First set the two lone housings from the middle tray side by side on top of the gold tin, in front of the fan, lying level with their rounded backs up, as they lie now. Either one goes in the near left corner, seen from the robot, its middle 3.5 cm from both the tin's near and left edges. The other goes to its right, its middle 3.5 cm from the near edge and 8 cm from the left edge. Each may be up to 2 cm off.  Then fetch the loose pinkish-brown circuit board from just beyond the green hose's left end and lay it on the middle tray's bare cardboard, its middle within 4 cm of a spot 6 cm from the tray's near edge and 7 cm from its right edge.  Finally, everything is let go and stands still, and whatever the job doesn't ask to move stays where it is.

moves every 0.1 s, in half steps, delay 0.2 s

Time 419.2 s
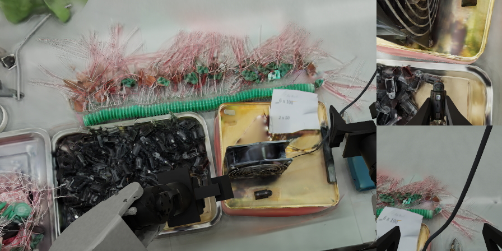C571 R580714336486538592599499515089e600702178 L508737297541585533528523407016e412685200

L560498494503492496500e562546484
L557496500501498496490
L541494507
L527494511504498501504
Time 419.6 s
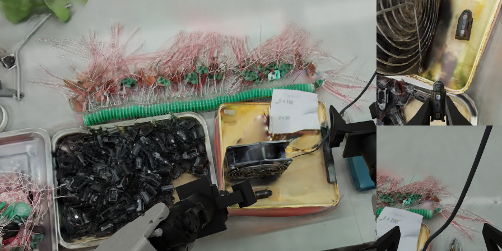C571 R580714336486538592599499515089e600702178 L520736294541583538537523410016e422693195

L521500510e532520493
L517508505502498500490e533520487
L518512503
L519516495498500498504
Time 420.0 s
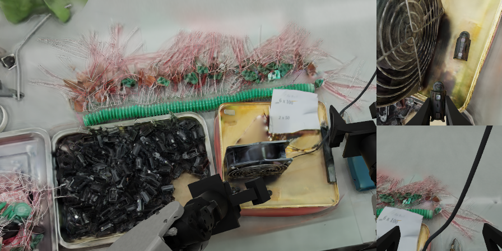C571 R580714336486538592599499515089e600702178 L522735297539582541538526411016e426696196

L514514500
L516510503500502498490
L511506504e529514487
L508502503502500500504e525512484
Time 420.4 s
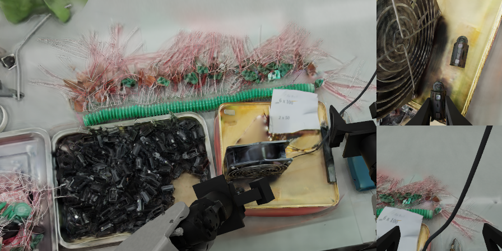C571 R580714336486538592599499515089e600702178 L524738296540583540538524411016e429698195

L508502501
L512504492498500498490
L504502499
L502502500500500500504
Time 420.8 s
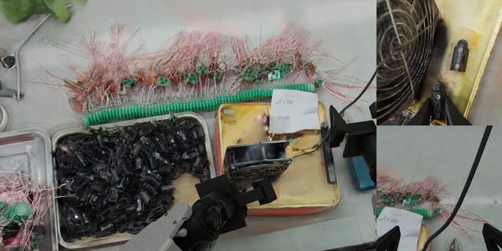C571 R580714336486538592599499515089e600702178 L525738297540582540538525411016e432699193

hold
L502500502502500500490
hold
L502500500500500500504
